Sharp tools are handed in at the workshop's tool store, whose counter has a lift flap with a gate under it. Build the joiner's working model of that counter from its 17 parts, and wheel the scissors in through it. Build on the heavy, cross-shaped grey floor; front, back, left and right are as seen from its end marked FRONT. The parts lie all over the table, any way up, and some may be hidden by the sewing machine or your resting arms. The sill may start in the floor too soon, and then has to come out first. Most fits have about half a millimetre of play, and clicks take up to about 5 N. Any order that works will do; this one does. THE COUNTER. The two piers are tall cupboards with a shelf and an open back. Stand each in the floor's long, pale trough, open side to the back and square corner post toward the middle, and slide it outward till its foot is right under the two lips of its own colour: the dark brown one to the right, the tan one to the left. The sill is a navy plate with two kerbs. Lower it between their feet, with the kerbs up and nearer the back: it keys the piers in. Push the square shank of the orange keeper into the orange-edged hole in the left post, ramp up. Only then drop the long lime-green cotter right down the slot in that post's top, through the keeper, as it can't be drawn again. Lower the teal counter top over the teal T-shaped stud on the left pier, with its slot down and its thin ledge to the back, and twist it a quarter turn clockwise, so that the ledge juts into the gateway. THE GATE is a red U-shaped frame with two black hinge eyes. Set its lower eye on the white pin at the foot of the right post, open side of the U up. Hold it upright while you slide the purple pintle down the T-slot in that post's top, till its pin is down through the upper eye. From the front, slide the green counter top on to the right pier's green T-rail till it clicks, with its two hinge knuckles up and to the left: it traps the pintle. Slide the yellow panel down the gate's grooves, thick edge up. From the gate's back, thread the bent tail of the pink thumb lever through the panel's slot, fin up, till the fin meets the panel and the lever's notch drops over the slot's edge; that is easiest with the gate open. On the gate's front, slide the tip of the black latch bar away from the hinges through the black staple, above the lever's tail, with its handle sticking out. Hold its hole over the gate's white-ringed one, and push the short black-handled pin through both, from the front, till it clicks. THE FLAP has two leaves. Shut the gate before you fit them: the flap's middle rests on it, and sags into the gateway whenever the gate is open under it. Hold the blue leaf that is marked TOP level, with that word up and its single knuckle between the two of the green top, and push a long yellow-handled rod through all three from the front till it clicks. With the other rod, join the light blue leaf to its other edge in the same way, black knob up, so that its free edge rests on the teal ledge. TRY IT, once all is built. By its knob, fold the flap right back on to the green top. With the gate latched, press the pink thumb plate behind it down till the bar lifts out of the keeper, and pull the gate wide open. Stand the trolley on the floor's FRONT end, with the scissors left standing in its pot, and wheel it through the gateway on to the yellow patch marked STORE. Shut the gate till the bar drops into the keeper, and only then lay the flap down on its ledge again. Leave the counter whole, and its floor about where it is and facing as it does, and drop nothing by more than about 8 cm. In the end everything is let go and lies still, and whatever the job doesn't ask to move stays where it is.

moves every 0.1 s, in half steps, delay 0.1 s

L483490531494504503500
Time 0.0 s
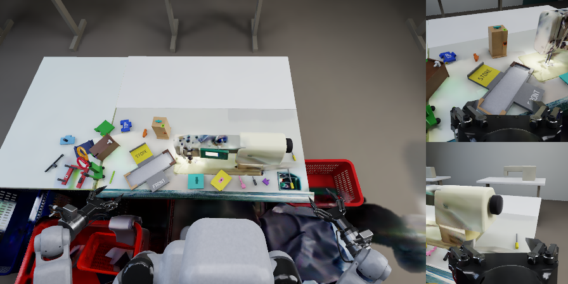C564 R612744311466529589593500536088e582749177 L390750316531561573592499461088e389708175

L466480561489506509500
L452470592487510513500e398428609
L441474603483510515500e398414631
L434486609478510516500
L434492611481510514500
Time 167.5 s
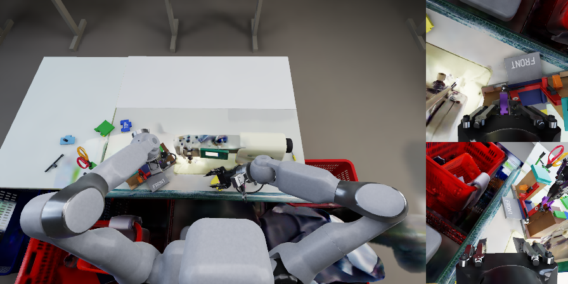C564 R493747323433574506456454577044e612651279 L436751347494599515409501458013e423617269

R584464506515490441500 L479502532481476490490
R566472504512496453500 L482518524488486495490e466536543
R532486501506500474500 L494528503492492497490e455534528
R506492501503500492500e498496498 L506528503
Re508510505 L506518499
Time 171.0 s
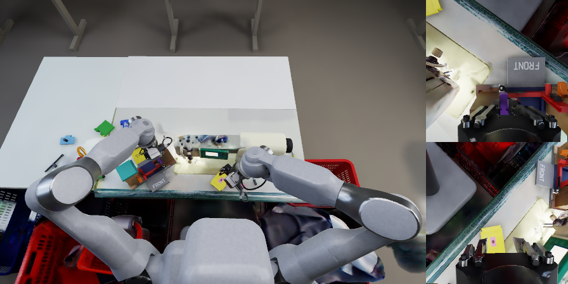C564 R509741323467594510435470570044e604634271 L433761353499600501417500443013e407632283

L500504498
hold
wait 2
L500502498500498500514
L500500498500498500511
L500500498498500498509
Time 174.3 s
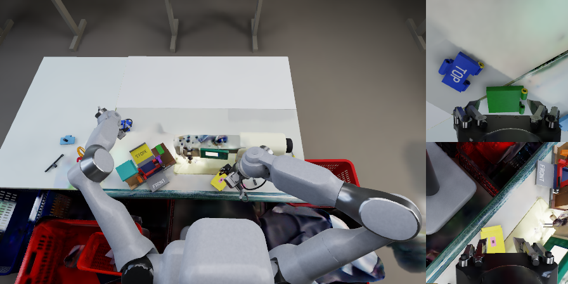C564 R509741323467594510435470570044e604634271 L346781410453582534439498421082e402671308

L466514525506498505500
L489504509
L504498504
L504498504
L504498504
L502498504
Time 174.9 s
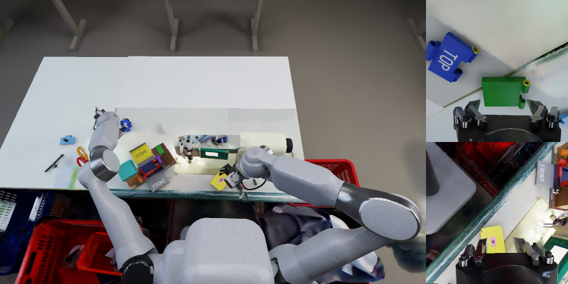C564 R509741323467594510435470570044e604634271 L339783414450579536440499420082e403679311

hold
hold
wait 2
L496510504
L489520509
L483530513
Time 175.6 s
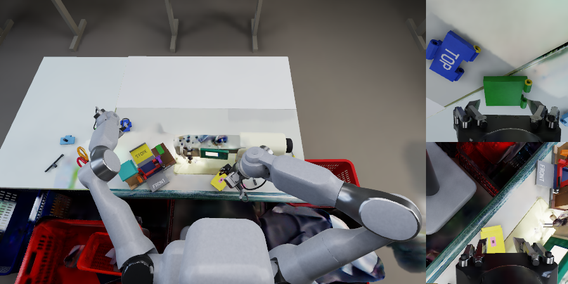C564 R509741323467594510435470570044e604634271 L339784415450579537440499420082e403681312

L481530514
L483524511
L485518509
L491510505
L496502504
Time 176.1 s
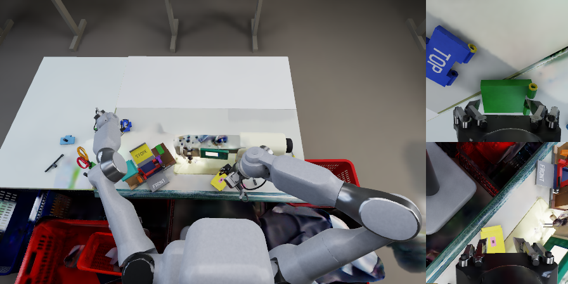C564 R509741323467594510435470570044e604634271 L335790418450579536440499420082e405692314

hold
hold
hold
hold
L500502498502500498460
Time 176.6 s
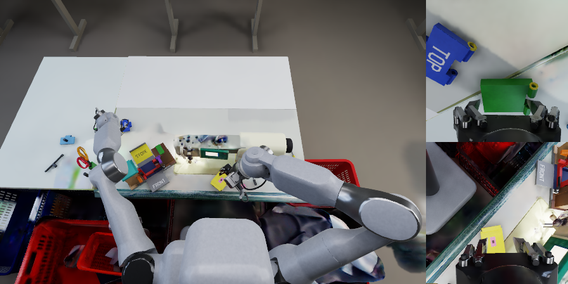C564 R509741323467594510435470570044e604634271 L335790418450579536440499420082e405693314

L500500498502500498460
L498498498500498500460
L498496500500500500460
L500496504500500500460
hold
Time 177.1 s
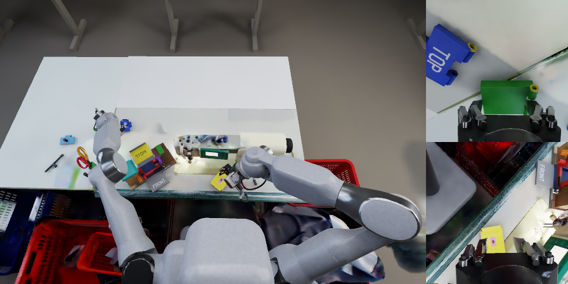C564 R509741323467594510435470570044e604634271 L335791418451579537440500420072e404693314

hold
L502504498
L502504498
hold
L500482500
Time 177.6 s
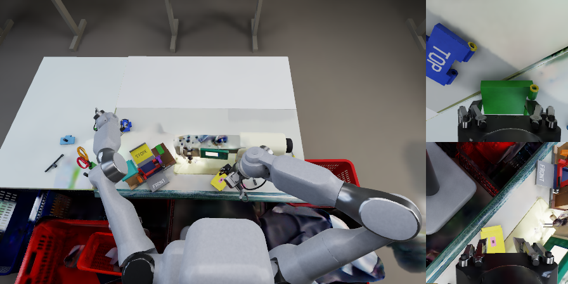C564 R509741323467594510435470570044e604634271 L335790418451579537440500420072e404692314

L500466500
L520462474500484498490
L539468447500466498490
L571486426499456494490
L581492421501452494490
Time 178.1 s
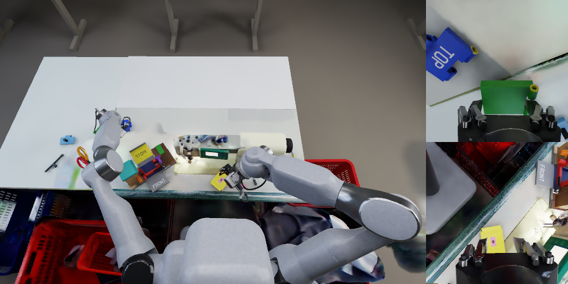C564 R509741323467594510435470570044e604634271 L339786409445579526456499410072e404683313

L584492419500452498490
L582494419500452500490
L564502439500462502490
L546510458500474502490
L522516480502488502490
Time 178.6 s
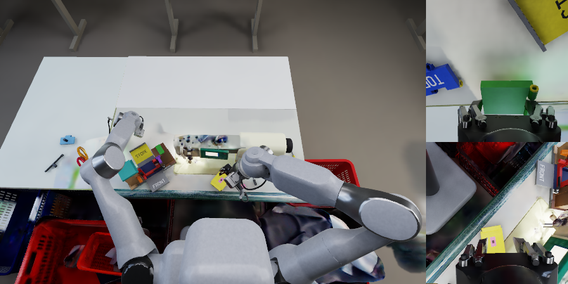C564 R509741323467594510435470570044e604634271 L356786390439579503495500400072e408674313

L509524493
L500516498
L500506500
L500498504
hold
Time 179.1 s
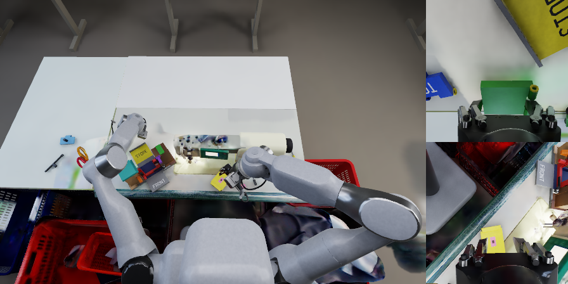C564 R509741323467594510435470570044e604634271 L358789388439579501498500400072e409675314

hold
L500502502
L500506502
L500510500
L498510500
L498510500
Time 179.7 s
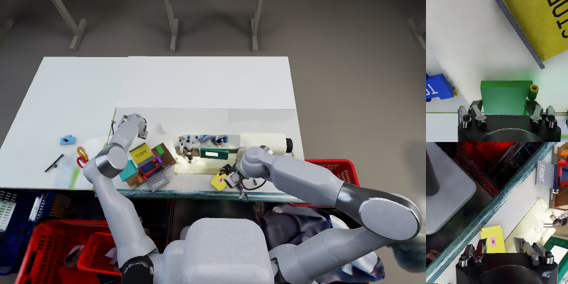C564 R509741323467594510435470570044e604634271 L358790388439579501498500400072e409676314

L500510500
L502506500
hold
L500500500
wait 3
L500500500500500500514
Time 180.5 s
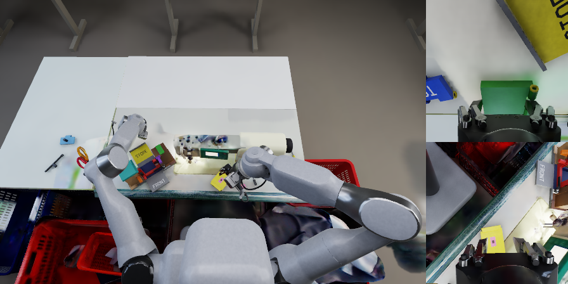C564 R509741323467594510435470570044e604634271 L358791388439579501499501400072e409677314

L500500500500500500511
L500500500500500500509
hold
hold
hold
